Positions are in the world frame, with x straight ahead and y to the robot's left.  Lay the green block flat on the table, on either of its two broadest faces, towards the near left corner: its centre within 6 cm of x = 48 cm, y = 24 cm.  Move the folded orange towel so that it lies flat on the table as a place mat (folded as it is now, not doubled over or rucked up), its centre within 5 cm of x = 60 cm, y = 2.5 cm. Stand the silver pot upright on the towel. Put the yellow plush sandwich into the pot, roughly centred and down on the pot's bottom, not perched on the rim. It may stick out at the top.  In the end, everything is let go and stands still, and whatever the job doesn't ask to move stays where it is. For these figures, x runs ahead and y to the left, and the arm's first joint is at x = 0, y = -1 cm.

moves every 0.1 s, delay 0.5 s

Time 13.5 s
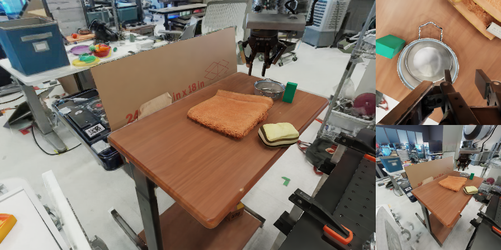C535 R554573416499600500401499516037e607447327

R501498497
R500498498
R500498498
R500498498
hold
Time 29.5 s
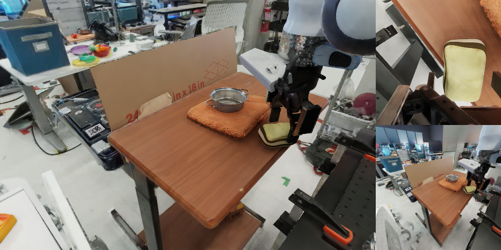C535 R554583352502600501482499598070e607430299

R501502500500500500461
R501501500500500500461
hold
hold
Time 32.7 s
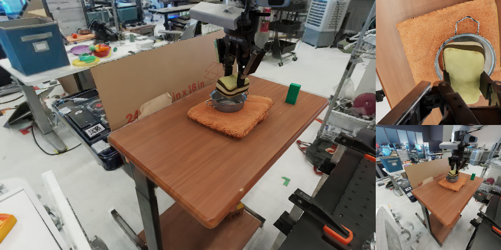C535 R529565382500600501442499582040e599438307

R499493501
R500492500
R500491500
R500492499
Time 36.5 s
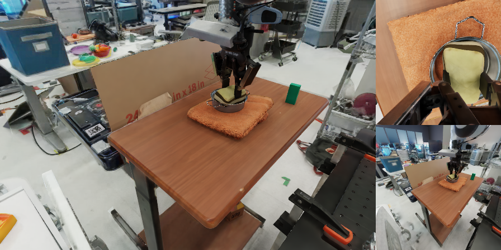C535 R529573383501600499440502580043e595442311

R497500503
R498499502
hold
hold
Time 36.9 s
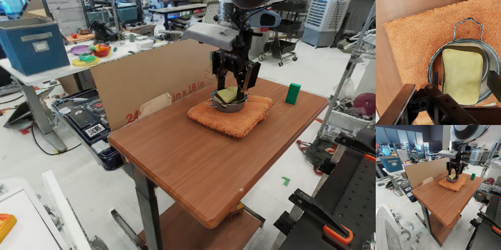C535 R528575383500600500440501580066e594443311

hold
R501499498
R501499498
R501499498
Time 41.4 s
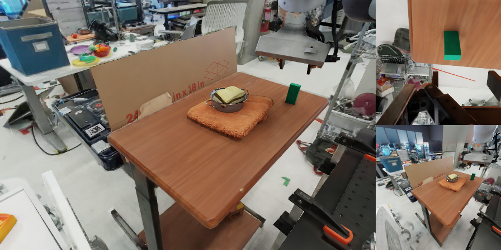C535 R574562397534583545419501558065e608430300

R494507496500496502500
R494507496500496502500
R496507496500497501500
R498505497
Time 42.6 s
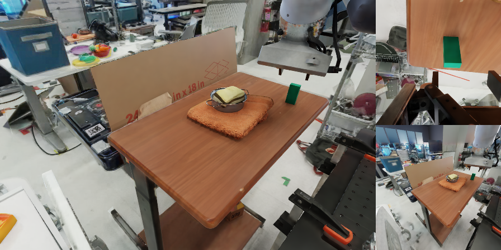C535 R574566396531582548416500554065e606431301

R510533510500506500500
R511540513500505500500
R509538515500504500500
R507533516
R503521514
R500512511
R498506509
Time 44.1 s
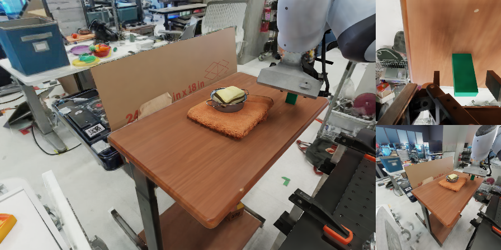C535 R579580399534582546420500560058e597439307

R499502501500500500472
R499502499500500500472
R499502498
R499502498
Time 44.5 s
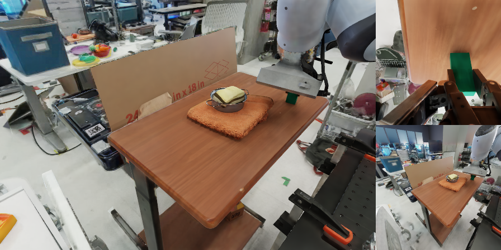C535 R579580400534582546420500560029e597439307

R499502498
R499502498
R500488498
R500474497
R500458497
R502443496
R505449495
R507463491
R509479487497501499490
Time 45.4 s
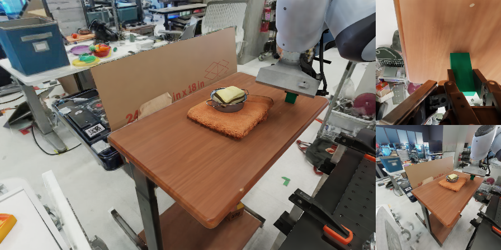C535 R579580401534582547420499560029e597439308

R510489485496501498490
R509492487496501498490
R508492488496501498490
R506491490
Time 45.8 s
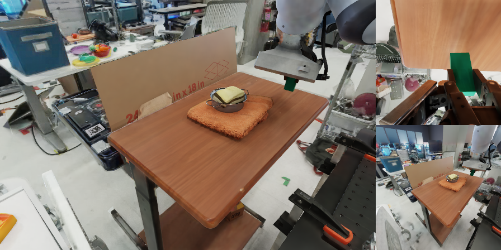C535 R577570404533581549419497559029e601435305

R504492493
R502495495
R500498498
hold
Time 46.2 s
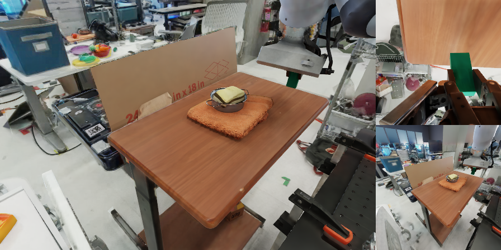C535 R578568402534581548420499559029e604433304

R499502501
R500502502
R500502503
R500502503
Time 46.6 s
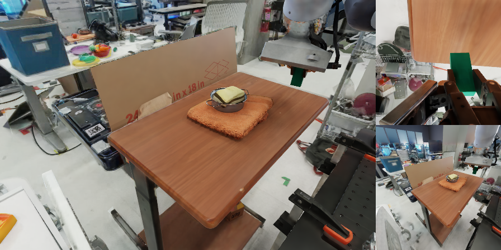C535 R579565400534582546420500560029e607431303

R500502503
R500502503
R500502503
R499502503
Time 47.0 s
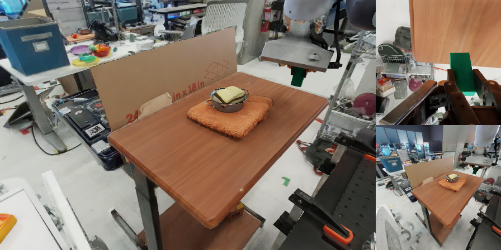C535 R579565399534582545420501560029e607431302

R499501502
R498501502
R498500503
R498500503
R490490493496500505490
R481480482490501510490
R473476471485500513490
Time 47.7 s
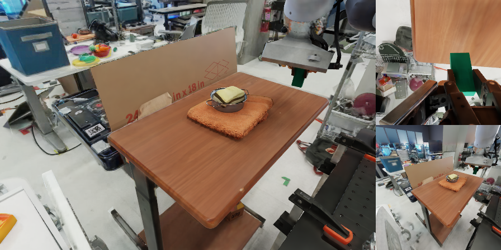C535 R580566399535582545420501560029e607431302

R468473465483499515490
R475475466485499513490
R478481463485499512490
R478487459484500512490
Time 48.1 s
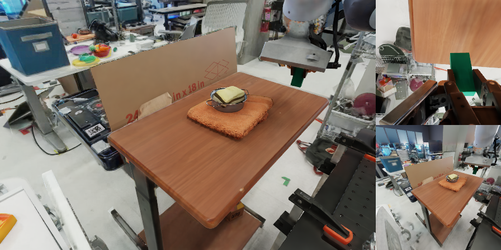C535 R579565399534583544420501561029e607431302

R481491460485500511490
R479494459485500512490
R478496458484499512490
R481497462485499511490
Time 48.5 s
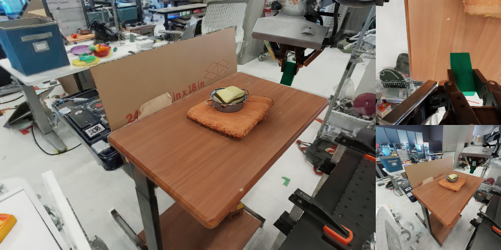C535 R568560392522593531421498562029e611429299

R480498461485499512490
R479499461484500512490
R481499464486500512490
R480500464485500512490
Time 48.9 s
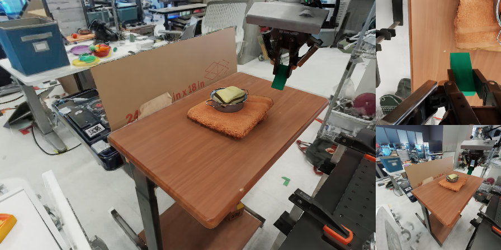C535 R559559382510598516422498563029e613427298

R478501463485500512490
R480501466486500511490
R478503466485500511490
R476505466484500512490
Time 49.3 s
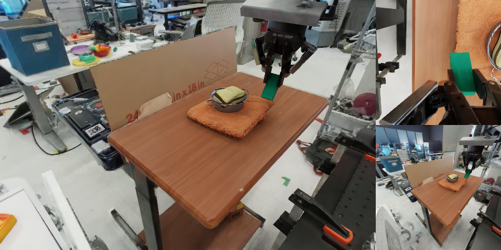C535 R550561371498600501423498564029e613427297

R478505470486499511490
R476505471485500512490
R473505470485500512490
R474504473486500511490
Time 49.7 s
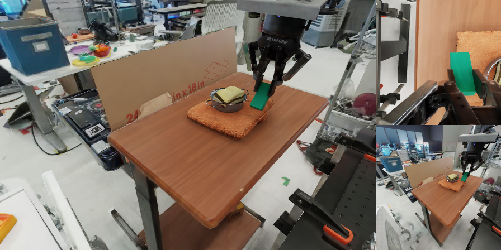C535 R542562361485598486424498565029e612427297

R473507473485500512490
R472509472484500513490
R475509475485500512490
R475514476485500512490
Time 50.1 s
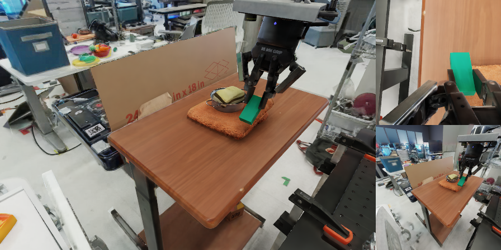C535 R534564350474592472425498566029e610429298

R474518476485500513490
R476517479486501512490
R480523484486501512490
R484525489486501511490
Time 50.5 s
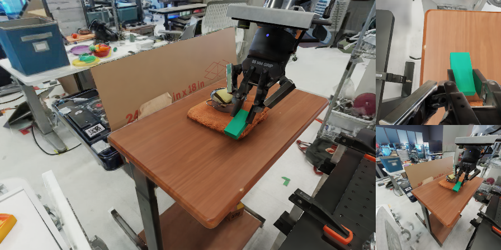C535 R525567340463583459425499566029e607431301

R487525493487501510490
R489523496489501509490
R492514499492500507490
R493511500495500505490
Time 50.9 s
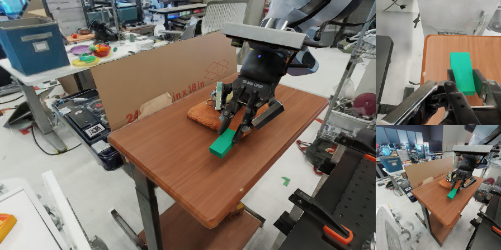C535 R518572332453572449426499567029e601436307

R494507500497500503490
R495506500
R496505499
R498505500
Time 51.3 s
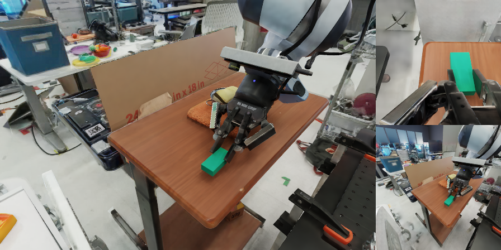C535 R515580328447561441426501568029e596443314

R498506501
R498506501
R498504502
R499502502
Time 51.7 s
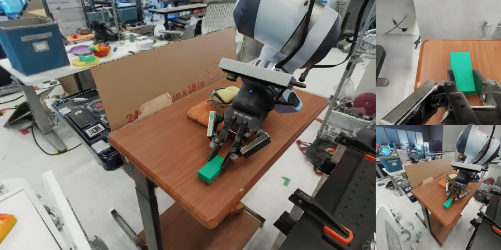C535 R513584328446559440426501567029e594447317

R499500503
R500500503500501501532
R500500503500501501532
R501500502500501501532
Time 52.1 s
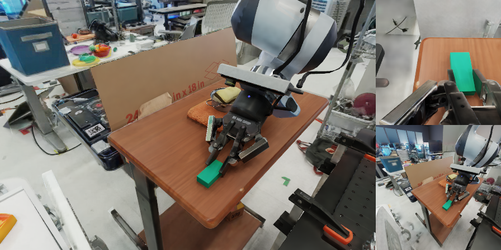C535 R513587327446558439426501567029e593449318

R501500503500501500524
R501500503500501500515
R500500502500501500505
hold
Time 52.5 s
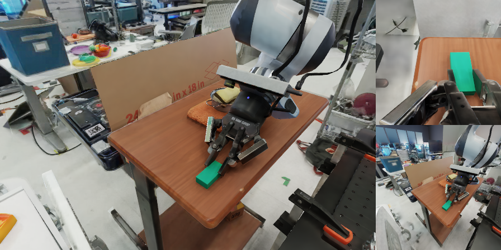C535 R513587327446558439426501567033e592449318

hold
hold
hold
hold
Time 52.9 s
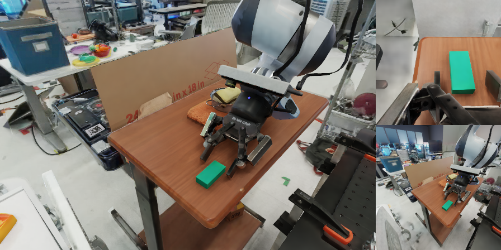C535 R513587328445557439426501568061e593449319

hold
hold
hold
hold
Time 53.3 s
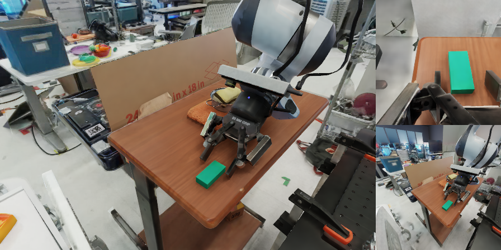C535 R513587328444557440426500568060e593449319

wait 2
R504488503
R506476506
R511459510
R515444513
R521434511
R525430509
R523447502498498498500
R520466496498498498500
R517483491498498497500
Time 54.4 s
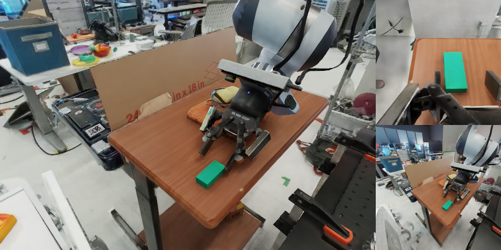C535 R512584331443558441427499569060e595447318

R515492489497498497500
R513495490497498497500
R512494491497498497500
R509493494498498498500
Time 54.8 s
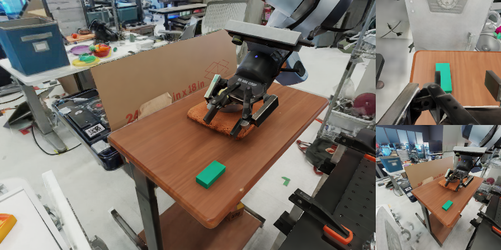C535 R514568336442558442428497569060e601440314

R506492497
R504494499
R502497500
hold
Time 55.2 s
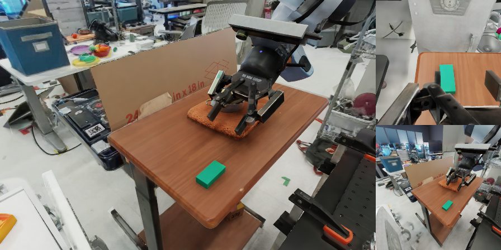C535 R516566335443558441427498569060e603438312

hold
R499502500
R499502501
R499501501
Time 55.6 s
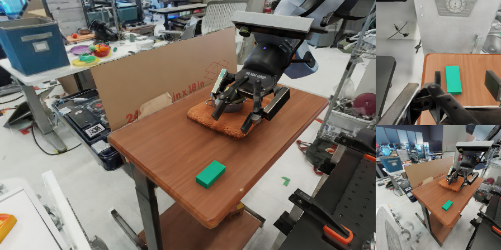C535 R518564334445558440426500568060e604437311

R499501501
R499501501
R498501501
R498501501
R498501501
R498501501
R498501501
R498501501
R498501501
R498501501
R499501501
R499502500
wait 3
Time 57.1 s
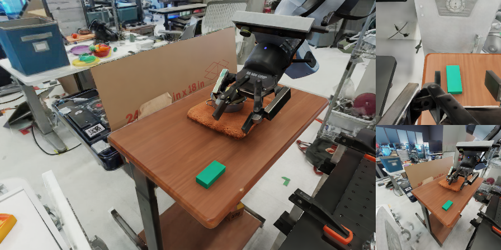C535 R518565334445558440426501568060e604437311

done
